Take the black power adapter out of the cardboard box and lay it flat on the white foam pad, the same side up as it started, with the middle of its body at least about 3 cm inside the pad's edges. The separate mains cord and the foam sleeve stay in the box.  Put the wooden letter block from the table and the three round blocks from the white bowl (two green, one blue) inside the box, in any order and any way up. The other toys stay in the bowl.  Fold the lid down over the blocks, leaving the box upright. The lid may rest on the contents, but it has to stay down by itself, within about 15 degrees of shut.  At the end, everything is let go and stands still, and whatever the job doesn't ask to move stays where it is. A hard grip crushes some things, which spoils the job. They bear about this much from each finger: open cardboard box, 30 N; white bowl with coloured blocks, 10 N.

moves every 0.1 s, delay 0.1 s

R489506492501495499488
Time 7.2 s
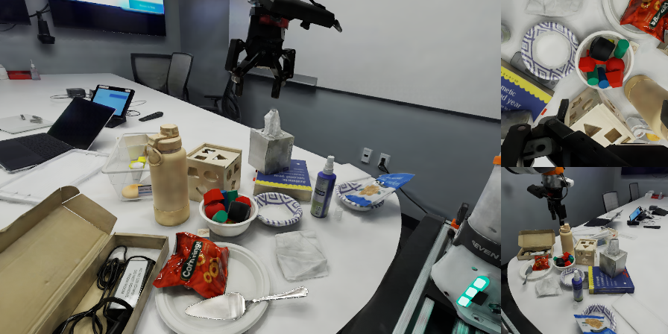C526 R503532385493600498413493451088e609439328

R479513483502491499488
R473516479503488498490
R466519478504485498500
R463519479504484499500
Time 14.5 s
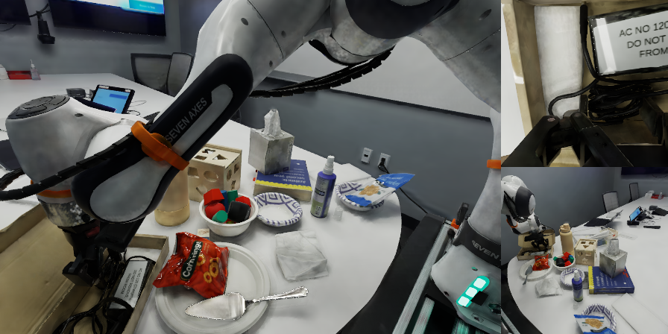C526 R434613339500599515493515401055e537491345

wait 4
R501496500503500499490
R501492502506500499490
R501488503510500499490
R501484505513500499490
R501481507515500499490
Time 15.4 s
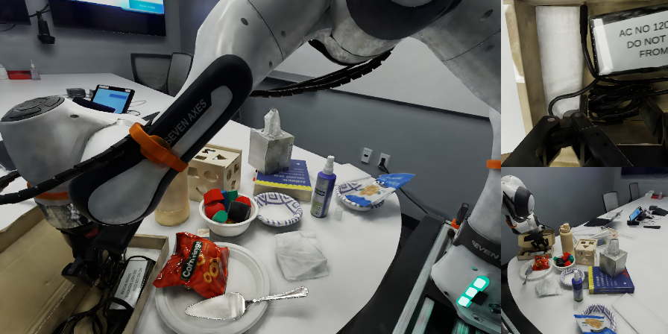C526 R434612339501598518493518402055e537491343

R501478508517500500490
R502478514515500500490
R502478519512500500490
R503478525509500500490
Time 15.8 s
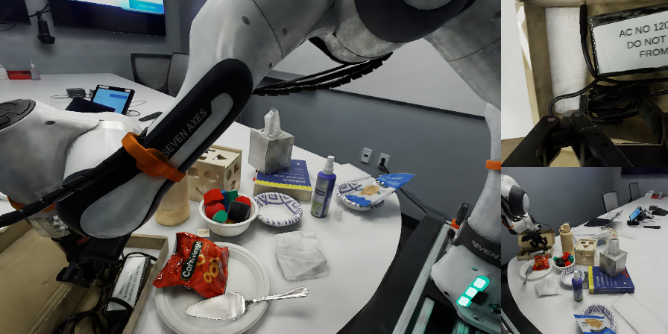C526 R433610340501595530493530405055e536491339

R503478531508500500490
R503475532507500500490
R504472530506500500490
R505460523505499500490
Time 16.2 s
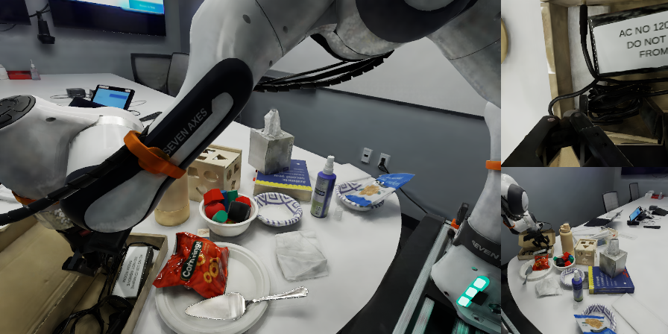C526 R433608346501594534492534406055e537490338

R505448516504499499490
R507443511503498499490
R508442507502497498490
R510456504501497498490
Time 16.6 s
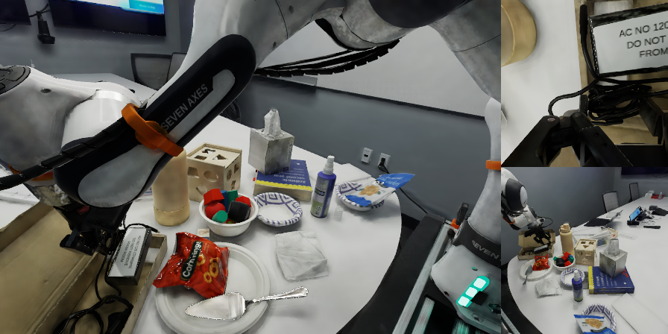C526 R431598350500593537490537408055e538486339

R513472502500498497490
R514484502500498497490
R514491502499498497490
R513491502499498497490
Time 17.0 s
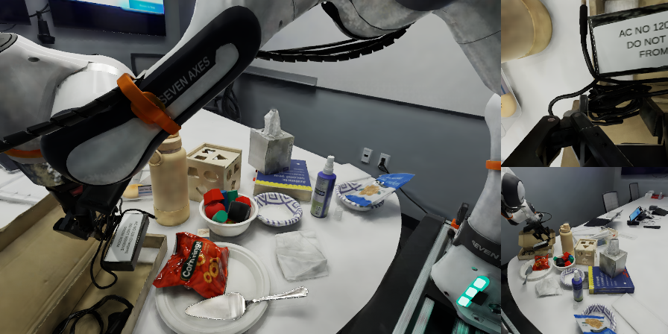C526 R431591350500592538490538408055e540483338

R512490502499498497490
R511490502
R508491501
R506494500
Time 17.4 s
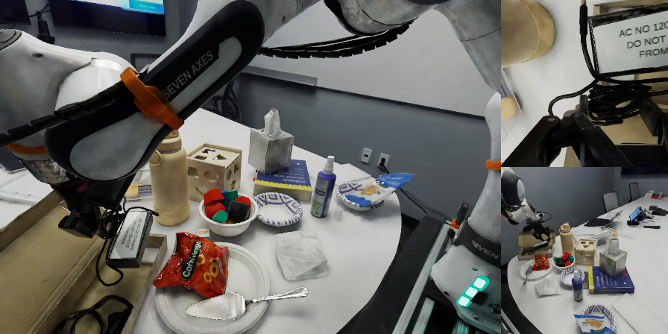C526 R433590351501593538492538408055e541481339

R503498499
hold
R499503499
R498503500
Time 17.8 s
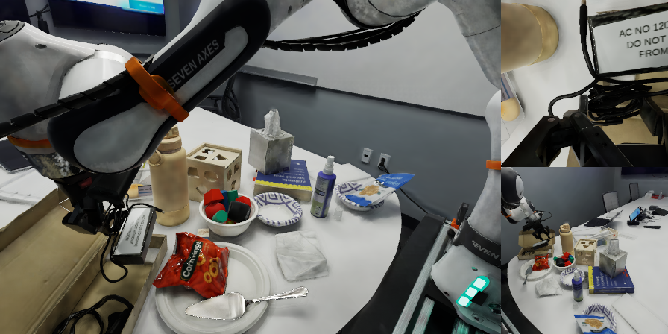C526 R435588351502593538493538408055e542479339

R497502500
R497501500
R497501500
R497501500
R497501500
R497501500
R504492498
R512482496500502501490
R522471495
R532462494500504501490
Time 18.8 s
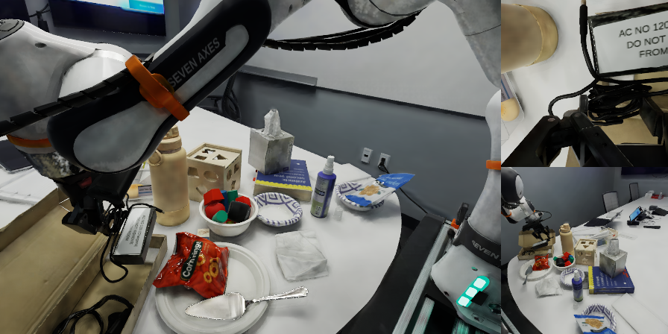C526 R435587350502593537493537408055e543477339

R541460500500506501490
R548462505500507501490
R552469515500509501490
R554476522500510501490
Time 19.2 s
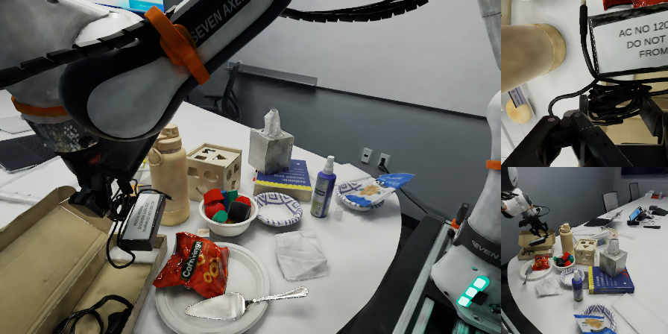C526 R442577350502593536489536407055e550468339

R552481526500511501490
R550484527499511502490
R548486527499511503490
R546486526499511504490
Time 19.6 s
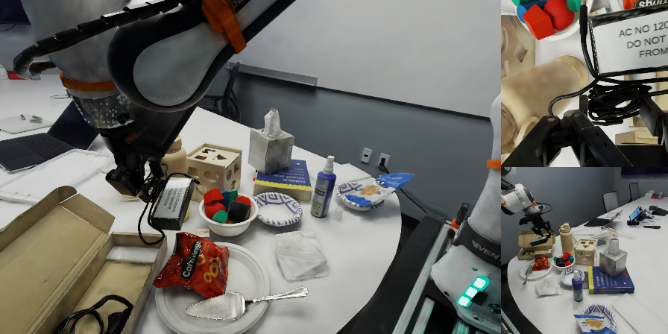C526 R455571358507593535481536409055e559459341

R545486527499511505490
R545485527500511505490
R544485527500511505490
R544485527500511505490
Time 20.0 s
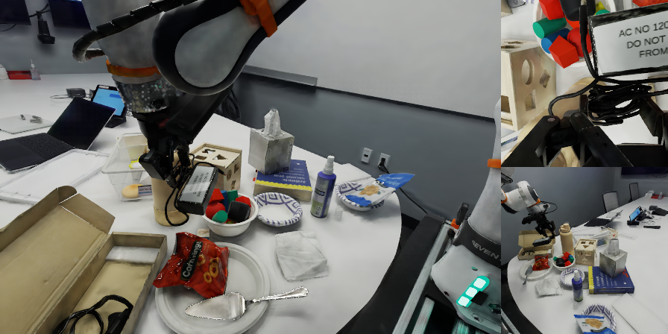C526 R466568367510594533471535411055e567453342

R543486527499511505490
R542486527499510505490
R542487528499510505490
R542488528499510505490
